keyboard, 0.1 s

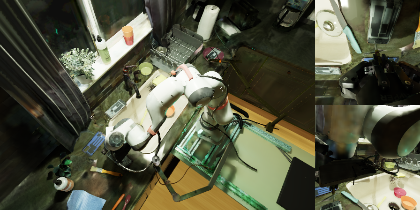R -299 1091 367, -33 92 22, -57 -1 -82, 19. Camera 1182, 0 85 52, 100 0 0

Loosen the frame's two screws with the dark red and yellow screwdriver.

> f1 x19
